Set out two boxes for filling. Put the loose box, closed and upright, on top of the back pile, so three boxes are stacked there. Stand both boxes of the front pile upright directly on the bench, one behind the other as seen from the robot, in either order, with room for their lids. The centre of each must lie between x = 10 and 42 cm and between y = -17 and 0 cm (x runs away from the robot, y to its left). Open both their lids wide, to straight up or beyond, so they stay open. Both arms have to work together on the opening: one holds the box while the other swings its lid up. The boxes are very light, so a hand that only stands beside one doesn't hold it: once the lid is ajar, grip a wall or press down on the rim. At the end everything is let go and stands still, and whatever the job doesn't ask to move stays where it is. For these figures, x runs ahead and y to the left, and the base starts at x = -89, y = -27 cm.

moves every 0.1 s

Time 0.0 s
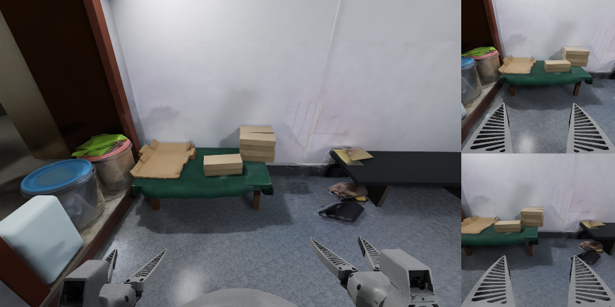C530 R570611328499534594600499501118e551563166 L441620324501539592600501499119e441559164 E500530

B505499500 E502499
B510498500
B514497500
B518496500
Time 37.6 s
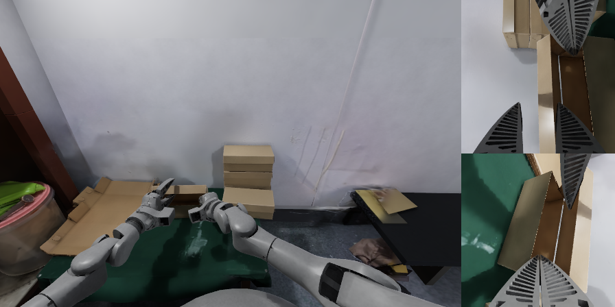C530 R464657413458550576475413543000e551601280 L433634414521516597496599485067e396587255 E500530

R501503499 L498471532
R501503499 L498475535
R501503499 L497483538
R501503499 L497486540
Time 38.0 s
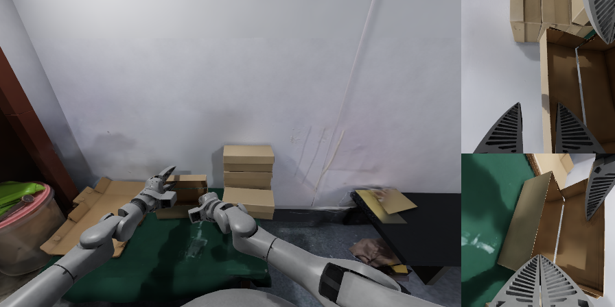C530 R464657413458550576475413543000e551601280 L433627428521515597496599485067e398586265 E500530

R501503499 L497491541
R501503499 L497495541
R501503499 L498498535
R501503499 L498499530
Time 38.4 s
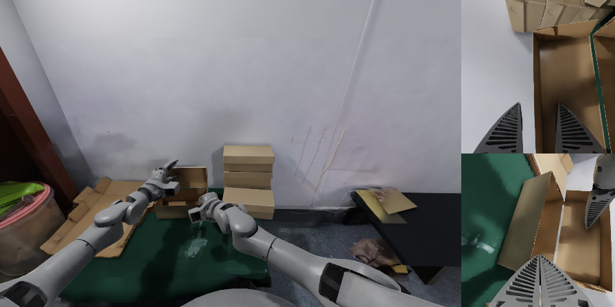C530 R464657413458550576475413543000e551601280 L432628442521515597496599485067e404584278 E500530

R501503499 L499498517
R501503499 L499495507
R501503499 L500498501
R501503499
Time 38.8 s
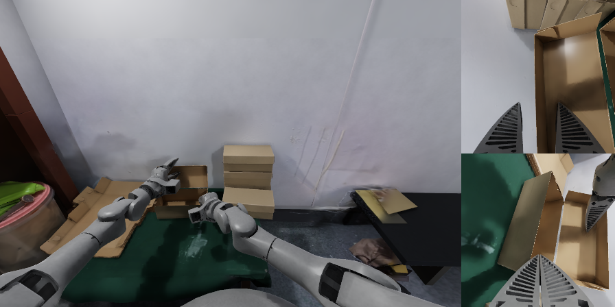C530 R464657413458550576475413543000e552601280 L432628445521515597496599486067e406583282 E500530

R501503499
R501503499
R501503499
R501503499
R501503499
R501503499
R501503499
R501503499
R501503499
R500494493500501499500 L500499490
R500486487500502499500 L501499479
R500479483 L500506461
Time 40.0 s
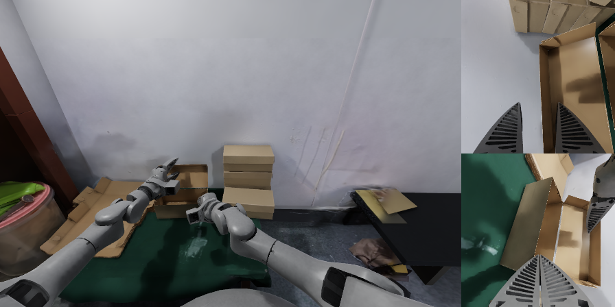C530 R463654408459551575475414545000e553602278 L432625440521513597496599487067e403584276 E500530

R502478481501502500500 L501510449
R509482482 L505516446497500500500
R516485485501502501500 L507518448496501500500
R534491491499505501514 L513518462494503499491
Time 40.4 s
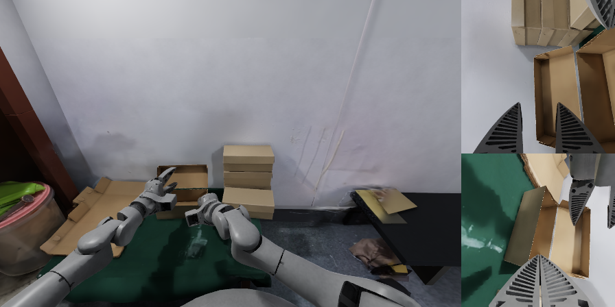C530 R467648401460551576477414546001e560605273 L435629421522516596496599485065e397586260 E500530

R549494497498507502506 L519520474491504498491
R559496500498508502505 L522515485490505498487
R564499499497508503500 L524514490490505498492
R565500499496508503500 L526512492490505498488
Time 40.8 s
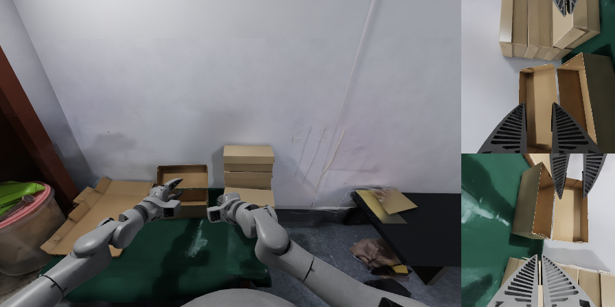C530 R491646400466553578486416552004e571607267 L443636415528529591496596471047e395585258 E500530

R565501499496508503500 L528511493490506498492
R564500499497508503505 L528510494491506498488
R564501497497508502505 L527509494491505498491
R564502497496507502506 L528509494490505499487
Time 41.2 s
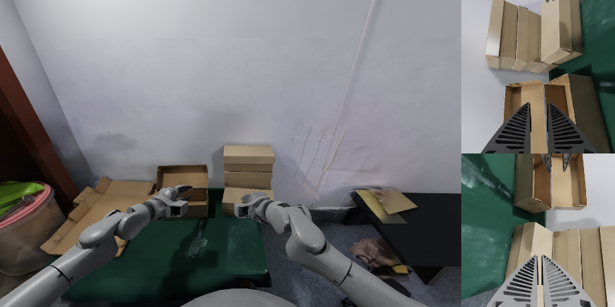C530 R517646400472556578497418557008e583607261 L454643412535542584495590457029e396585262 E500530

R564501498496508503500 L528509494490505499491
R562501499497507503500 L530507496492504499489
R560503499497506502500 L532508497492504499493
R558507506499504501500 L540509505495502499500
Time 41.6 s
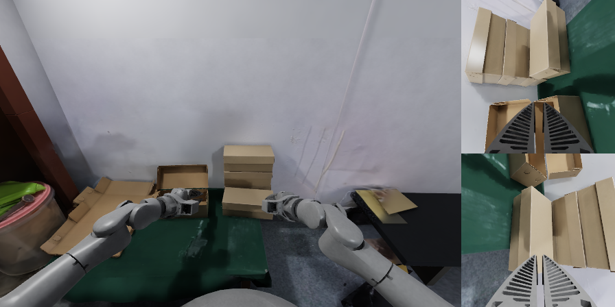C530 R542647401477559578506421561009e593605256 L467648410540551576492584447015e399586267 E500530

R556510511 L546510514498501499500
R543511510 L537508513
R529508508 L525503512
R514502505 L512502506
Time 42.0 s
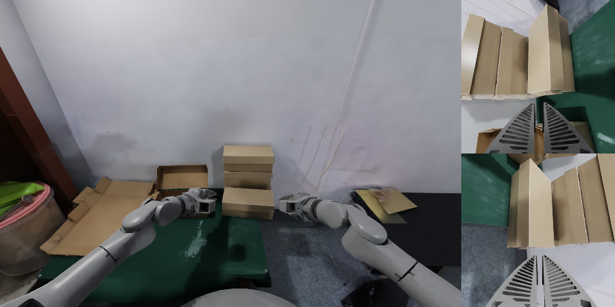C530 R557651404477559577507422562009e598602255 L480651414541552575492584446015e407589274 E500530

R506498503 L503500503
R502497503
R502497503
R501496503
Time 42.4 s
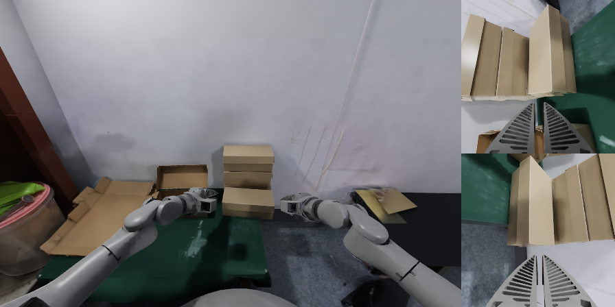C530 R557652404478559578507422562009e598602255 L480651415541552575492584446015e407589275 E500530

R501496502
R501497502
R500497502
R500498501
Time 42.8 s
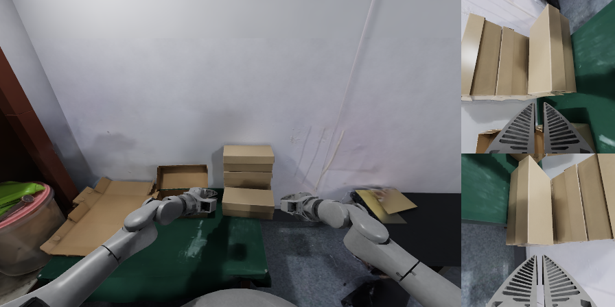C530 R558651405478559578507421561009e598602255 L480651415541552575493584446015e407590275 E500530

hold
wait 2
R500505503 L501505502498499501500
R500510506 L502510504496498502500
R498524511 L503520510492495504500
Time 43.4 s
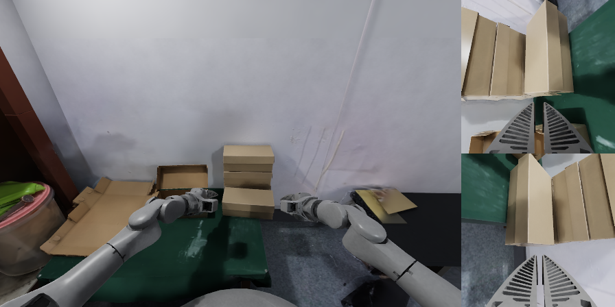C530 R558654406478558578507421561009e597602257 L480655416538557573492581442015e410590278 E500530

R497533517 L504529515489493506500
R497535519 L506528518490494505500
R497533520500499500500 L507527519491494504500
R496528515 L507524515494496503500
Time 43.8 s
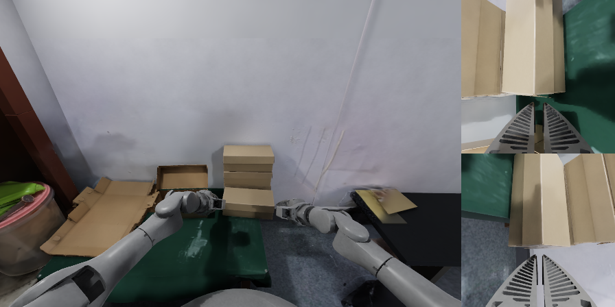C530 R557668413477559578507421561009e591604263 L482669421527569567491571430015e421589289 E500530

R495523511 L509518511
R493518506 L508514506
R493513504 L509511502
R492509502 L509507500
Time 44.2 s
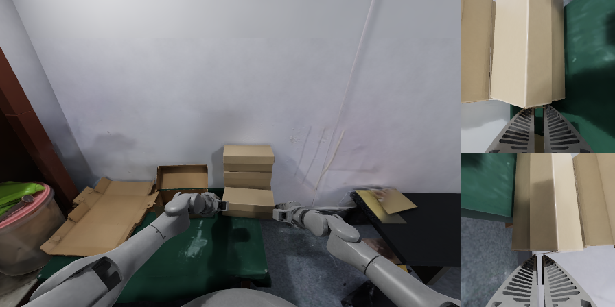C530 R555674416477558578507421561009e587604267 L484675423526570567492570429015e427588293 E500530

R491506501 L509504499
R491503500 L509501499
R493502500 L508500499
R496501500 L505498499
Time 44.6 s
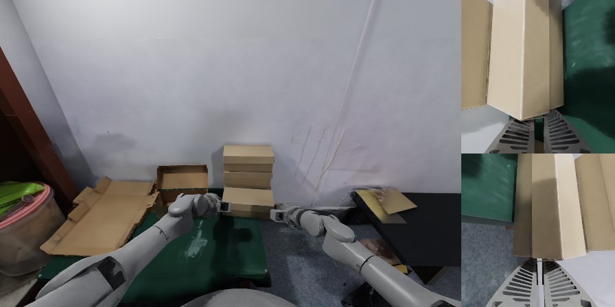C530 R552675416477558578507421561009e585604267 L486676423526570567492570429015e428588293 E500530

R496499499 L505497499
R496490496 L505488496
R497482493 L505479494
R497480486 L506477487
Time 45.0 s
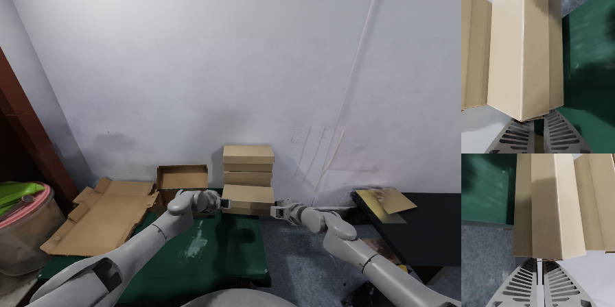C530 R552669416478558578507421561009e587604266 L486670422525570567492570429015e426589292 E500530

R496481480 L506477481
R496492485 L505488486
R496501492 L505497493
R496504496 L505500496
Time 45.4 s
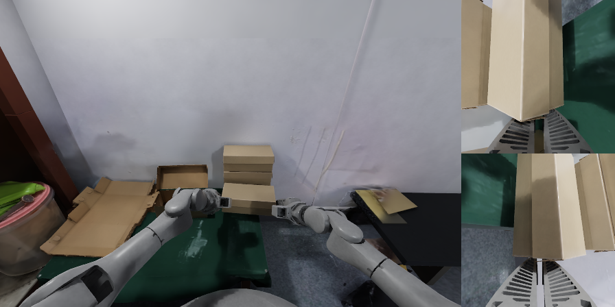C530 R552665412478558578507421561009e590604262 L486666419525570567492570430015e424590289 E500530

R497503496 L506500497
R497503496 L506500497
R497503497 L505500497
R497502498 L505499497
R497502498 L505499497
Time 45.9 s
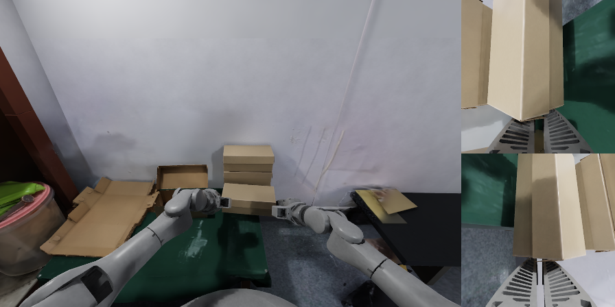C530 R552665412478558578507421561009e590605261 L486666419525570567492570429015e423590288 E500530

R497502498 L505499498
R497502498 L505499498
R497502498 L505499498
R497502498 L505499498
R497502498 L505499498
R497502498 L505499498
R497502498 L505499498
R497502498 L505499498
R495502491 L504499490
R493501485499498500500 L502499483
R488502469499497500500 L497500465500499499500
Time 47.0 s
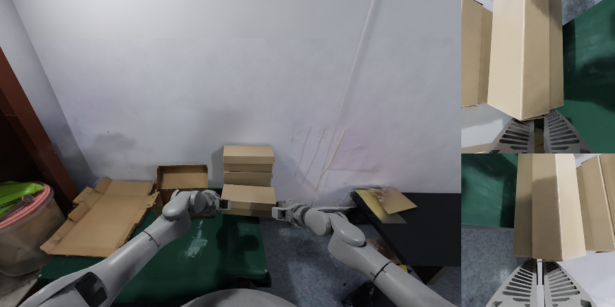C530 R551664408477558578506421561009e591605258 L485665415525570567492571430015e421592284 E500530

R485501457499497500500 L494500451500498499500
R483504449499496500500 L492503442499498499500
R481505447499496500500 L490503440499498499500
R476505451499496500500 L485503444499498500500
